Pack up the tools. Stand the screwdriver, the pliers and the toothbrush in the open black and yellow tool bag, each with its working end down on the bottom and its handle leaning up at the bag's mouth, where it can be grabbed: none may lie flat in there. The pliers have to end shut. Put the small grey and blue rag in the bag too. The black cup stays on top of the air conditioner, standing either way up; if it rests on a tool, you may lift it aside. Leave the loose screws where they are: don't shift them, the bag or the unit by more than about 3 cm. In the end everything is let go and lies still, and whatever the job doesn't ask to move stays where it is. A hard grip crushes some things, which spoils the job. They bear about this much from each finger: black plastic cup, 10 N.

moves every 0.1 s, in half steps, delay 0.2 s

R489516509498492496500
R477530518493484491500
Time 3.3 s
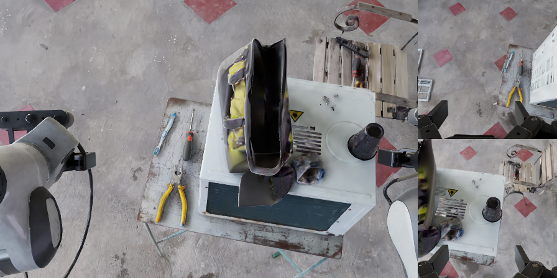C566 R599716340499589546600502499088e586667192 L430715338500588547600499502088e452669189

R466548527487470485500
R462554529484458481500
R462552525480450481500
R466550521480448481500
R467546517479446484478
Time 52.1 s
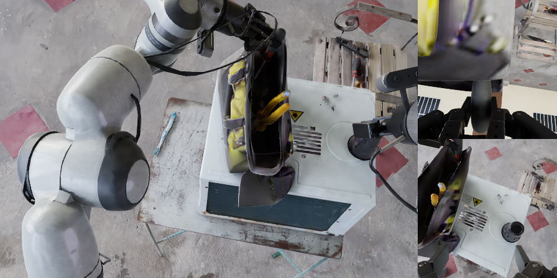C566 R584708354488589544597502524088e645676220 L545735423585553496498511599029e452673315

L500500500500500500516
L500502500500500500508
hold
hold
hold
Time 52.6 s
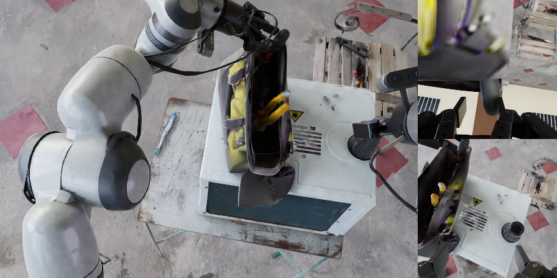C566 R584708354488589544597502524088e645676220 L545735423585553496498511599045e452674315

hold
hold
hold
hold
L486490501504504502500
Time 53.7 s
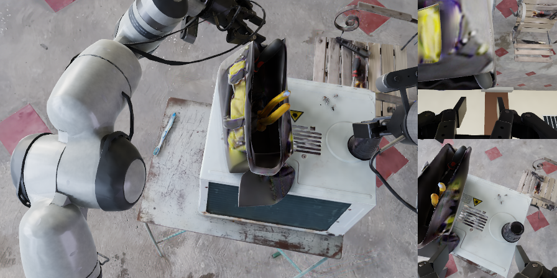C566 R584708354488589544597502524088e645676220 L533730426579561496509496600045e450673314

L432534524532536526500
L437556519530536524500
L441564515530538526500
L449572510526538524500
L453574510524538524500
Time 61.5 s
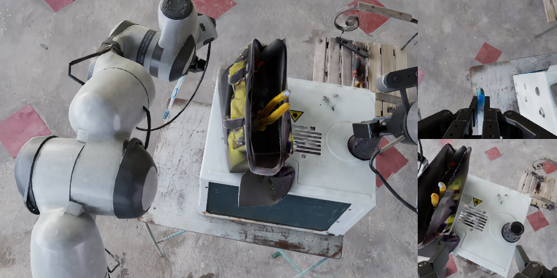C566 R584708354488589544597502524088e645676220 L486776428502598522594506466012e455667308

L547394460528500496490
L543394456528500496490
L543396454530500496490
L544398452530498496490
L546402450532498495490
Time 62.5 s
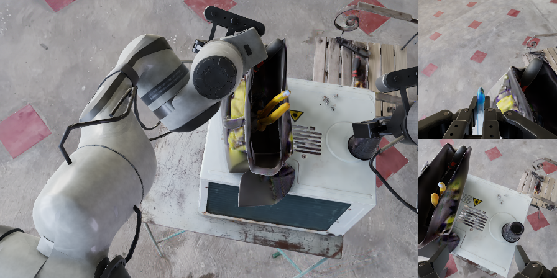C566 R584708354488589544597502524088e645676220 L512719405509571569594517470012e453643263

L549420438536502497490
L553424434536500497490
L556438427538500495490
L558444425538498495490
L555474431534498495490
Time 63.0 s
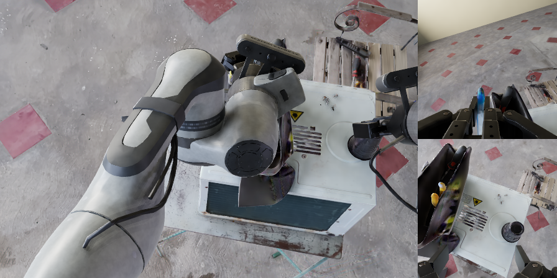C566 R584708354488589544597502524088e645676220 L527697388512546588594524474012e453642244

L549490440528498496490
L540520453522500494490
L531532459520500494490
L518554469516498497490
L514566473514498497490
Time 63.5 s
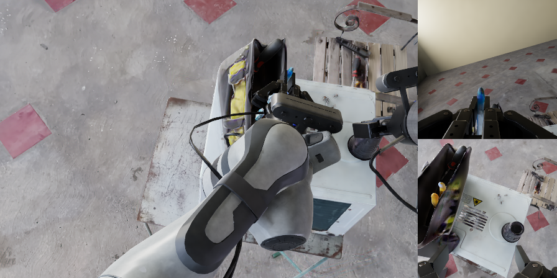C566 R584708354488589544597502524088e645676220 L541695371514521597595527481012e456644233

L503586484506500500490
L497592490
L488592497
L486590499
L484578501
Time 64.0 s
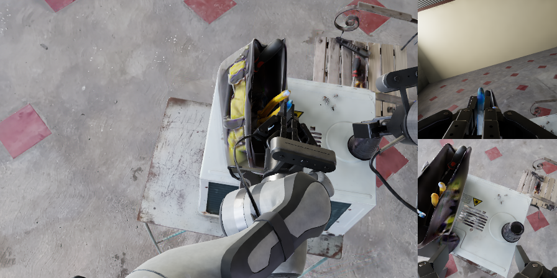C566 R584708354488589544597502524088e645676220 L543713366514514598595527483012e458643236

L484566503
L490544505
L492532503
L494520502
L494518502
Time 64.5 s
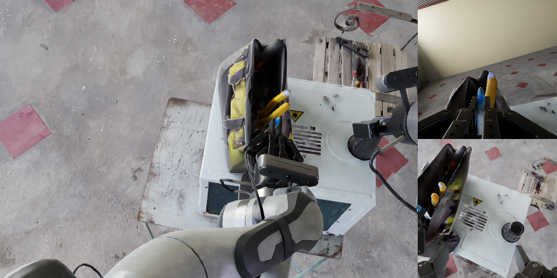C566 R584708354488589544597502524088e645676220 L539733366514514598595527483012e461642249

L496512502
L498504502
hold
hold
hold
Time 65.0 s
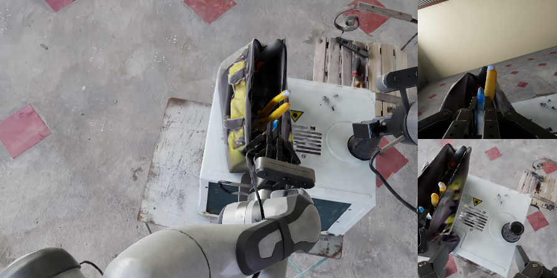C566 R584708354488589544597502524088e645676220 L538736366514514598595527483012e462643252

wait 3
L498500500500500500521
L500500500500500500521
L500500500500500500520
L500500500500500500510
hold
hold
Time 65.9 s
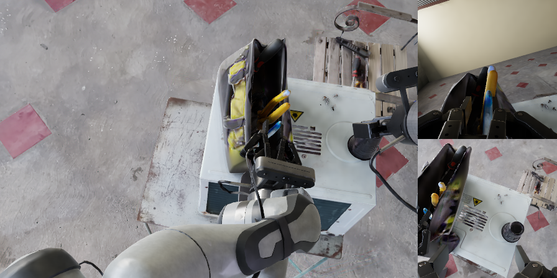C566 R584708354488589544597502524088e645676220 L538736366514513598595527483032e462643252

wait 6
L499498492498500498500
L499496486
L499490482494502498500
L499488484492502501500
L502478496490502499500
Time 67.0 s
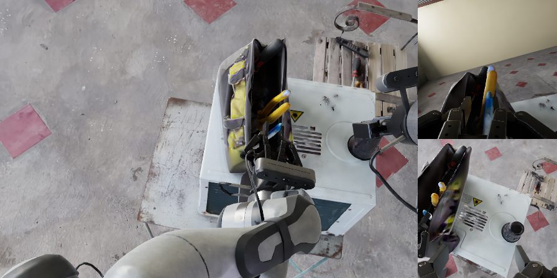C566 R584708354488589544597502524088e645676220 L538735364514515598595526483033e461643249

L506472506488502499500
L516462529482504499500
L522450546478506498500
L530448576472508496500
L535454589468508497500
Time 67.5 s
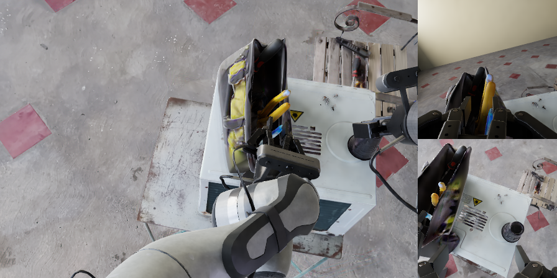C566 R584708354488589544597502524088e645676220 L541727366517526595595522477033e459642244

L540474599465508495500
L541486591465510495500
L534500570472512502500
L527502558477514508500
L520508547481516510500
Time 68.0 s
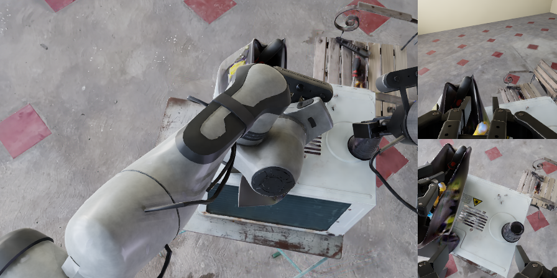C566 R584708354488589544597502524088e645676220 L549719388526550583593509465033e458643262

L515510543483516509500
L511510541485516509506
L513512535485518509506
L511512535485520509506
L505514538487522509500
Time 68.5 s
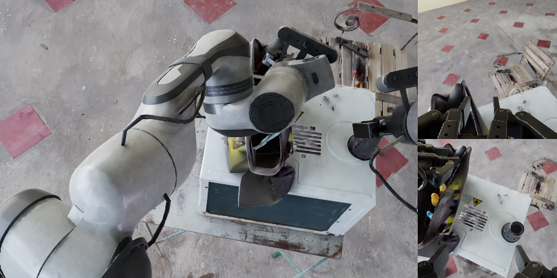C566 R584708354488589544597502524088e645676220 L553721399532565569587510451037e458647277

L505514536485526511500
L503516536485530511500
L495516539483536513500
L489518541483542511500
L475518540483548509500
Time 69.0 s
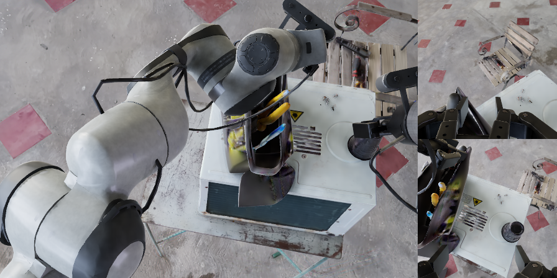C566 R584708354488589544597502524088e645676220 L554725409539576552571511431040e454652290

L465516539485552507500
L445524537488550505500
L437528537488548503500
L440530529492534501500
L452526522494522498500
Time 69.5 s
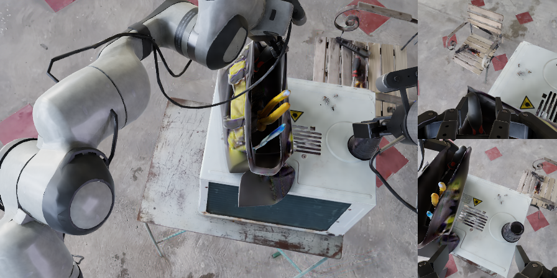C566 R584708354488589544597502524088e645676220 L543731419548585523534506406040e443664307

L480512506498510498500
L496502500
L502496500
hold
hold
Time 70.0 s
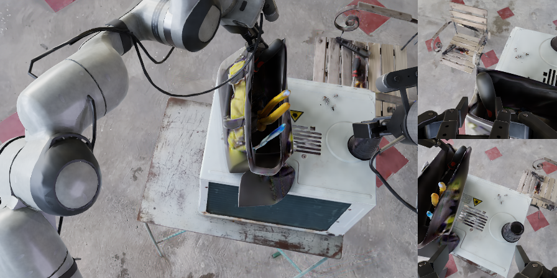C566 R584708354488589544597502524088e645676220 L535736423551585513521503402040e437671313

hold
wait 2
L514514501500502498507
L526528502500504496507
L533538505502504496505
L525534510
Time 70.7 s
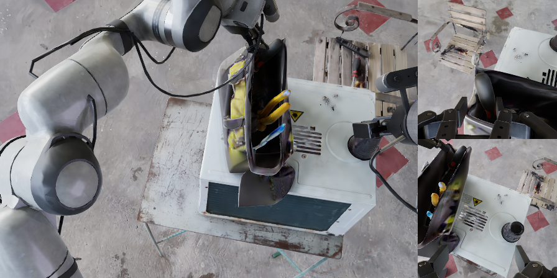C566 R584708354488589544597502524088e645676220 L537737423552585512520502402045e437672313

L517522507
L514516505
L508514505
L506512506
L502506504
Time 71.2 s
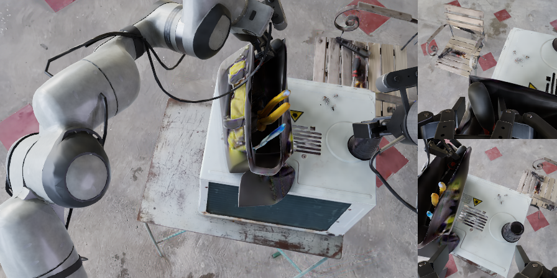C566 R584708354488589544597502524088e645676220 L542744423553584512519502402048e440676317

L502504502
L502502502500500500460
L502502502500500500460
L500500502500500500460
L502502498500500500465
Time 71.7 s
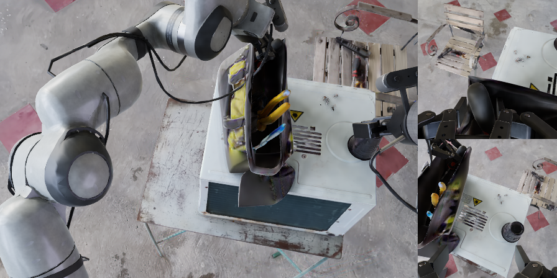C566 R584708354488589544597502524088e645676220 L543745424553584512519502402040e440677318

L502504498500500500466
L500504498500500500467
L500504498
L498504498
L498504498
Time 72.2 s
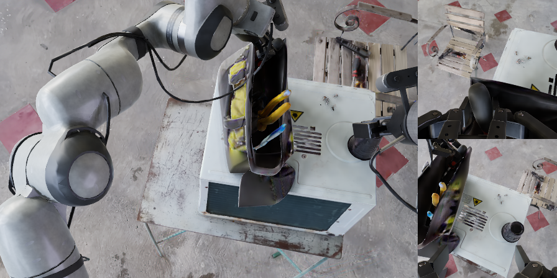C566 R584708354488589544597502524088e645676220 L543745424554583512519503402033e440677318

L498504498
L498492494499500492490
L497480490499500484490
L497466488500502474490
L495456492502504470490
L494454498503504466490
L492458497503504464490
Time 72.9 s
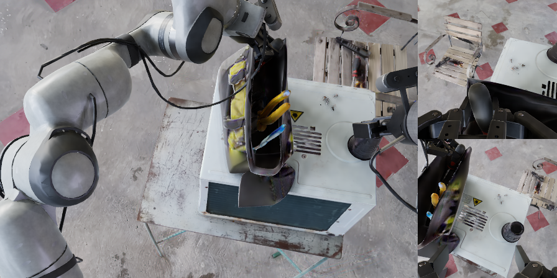C566 R584708354488589544597502524088e645676220 L543741422564576511518499402032e434678317

L492462499503502464490
L490464499503502464490
L488470503503502464490
L486472503503502464490
L484478505503502466490e456558505
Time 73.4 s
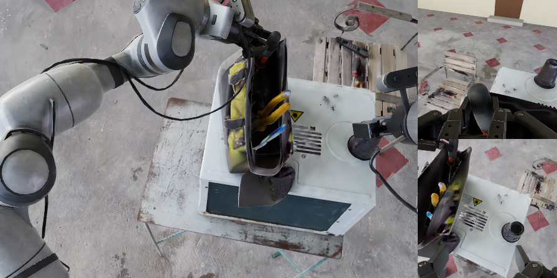C566 R584708354488589544597502524088e645676220 L541734421584553510515495401032e418687318

L487480507503502468490
L487486511504502474490
L489492511502502480490
L491494511503500490490
L495488508
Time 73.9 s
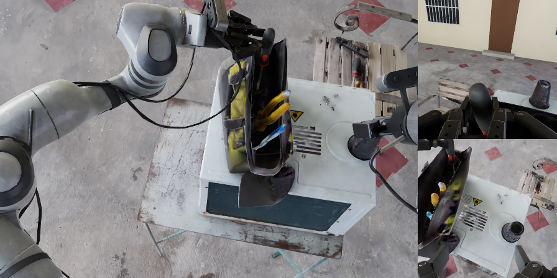C566 R584708354488589544597502524088e645676220 L538731421595529508510492401032e408701319

L497484508
L496490506
L494494506
L496494504
L498496504
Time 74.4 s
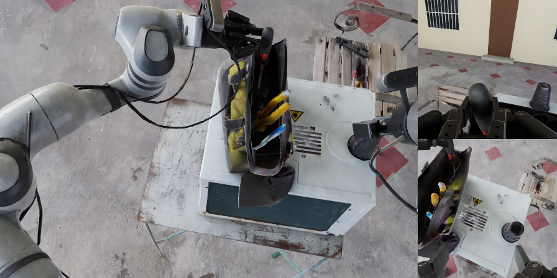C566 R584708354488589544597502524088e645676220 L538731422596526508510493401032e407704319

hold
hold
hold
hold
hold
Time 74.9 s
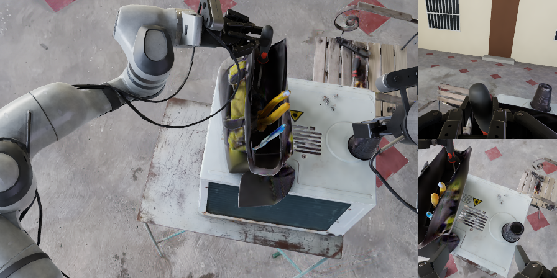C566 R584708354488589544597502524088e645676220 L537730422596526508510493401032e407704319

hold
L496500502506498496490
L492498505513498493490
L490500503519498488490
L490500499519498488490
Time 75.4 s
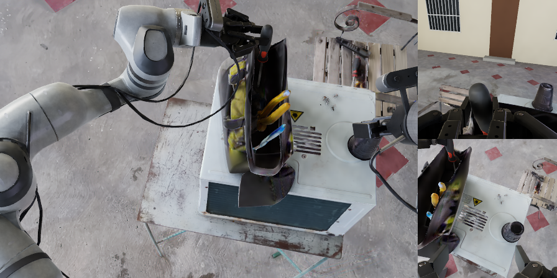C566 R584708354488589544597502524088e645676220 L537730423597524510511496401032e407705319

L492502501517496491490
L494504500515498493490
L496504500509498493490
L496504498506500496490
Le496496498
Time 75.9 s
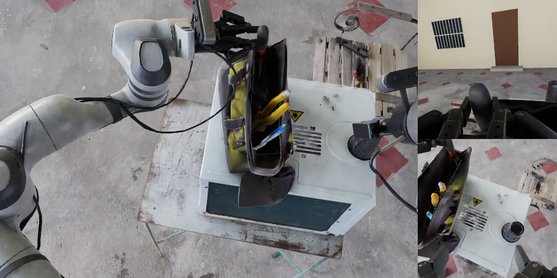C566 R584708354488589544597502524088e645676220 L535731424598515514513510401032e403714319

L500498498502500498490e500488498
hold
hold
hold
hold
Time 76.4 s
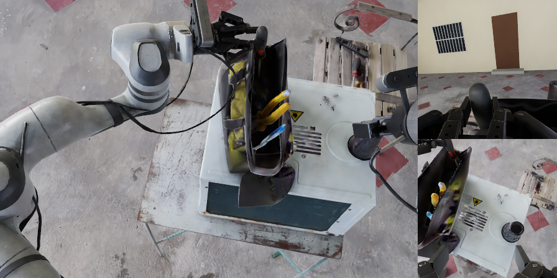C566 R584708354488589544597502524088e645676220 L535732424598513515513512402032e402715318

hold
hold
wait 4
L500500500502500498490
L498500500502500496490
L498502500502500496514
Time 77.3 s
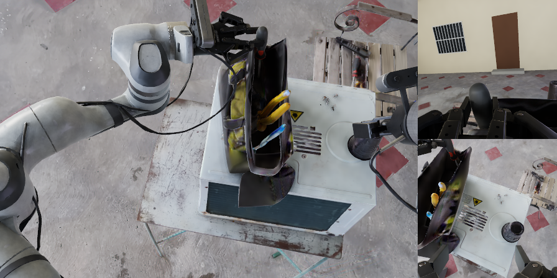C566 R584708354488589544597502524088e645676220 L535732424598512515513512402032e402715318

L498502500500500500513
L500500500500500500513
L500500500500500500506
hold
hold
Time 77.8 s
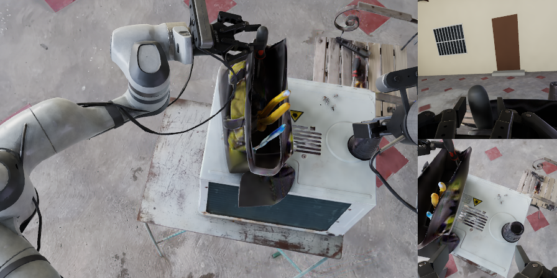C566 R584708354488589544597502524088e645676220 L535732424598511515513513402045e402716318

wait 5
L492498499
L484494497
L467486493e479476484
L455480490e472470476
L441468487
